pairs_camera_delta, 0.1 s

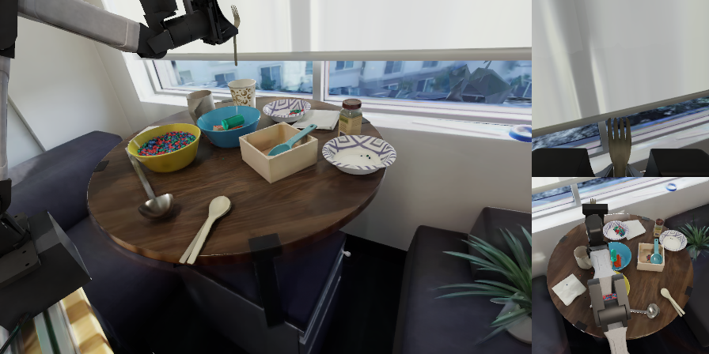R -91 -398 709, 68 -57 46, 72 44 -53, 13. Camera 335, -10 -81 -58

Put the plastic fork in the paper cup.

position x=-3 y=+5 z=+24 rotation rx=-4.3 ry=+0.1 rz=-6.5 grip=-13
